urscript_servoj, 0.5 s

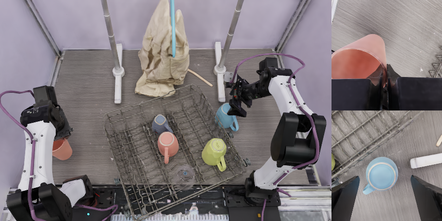R joints -7 95 74 -59 -45 -81, 335 -249 146, 20 69 -69, 97 -23 5, 88. L joints 14 62 55 -61 -10 -11, 197 383 158, 31 26 -91, 48 -87 -9, 5. Camera -167 -4 977, 49 1 -87, -1 -100 -2
servoj([-0.1282, 1.6530, 1.2889, -1.0365, -0.7902, -1.4091]) # right
rq_move(3) # right
servoj([0.2498, 1.0902, 0.9665, -1.0570, -0.1732, -0.1893]) # left
rq_move(240) # left

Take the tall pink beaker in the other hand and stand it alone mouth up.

servoj([-0.1224, 1.6592, 1.2842, -1.0604, -0.7981, -1.3920]) # right
rq_move(1) # right
servoj([0.2535, 1.0778, 0.9259, -1.0333, -0.2160, -0.1807]) # left
rq_move(255) # left
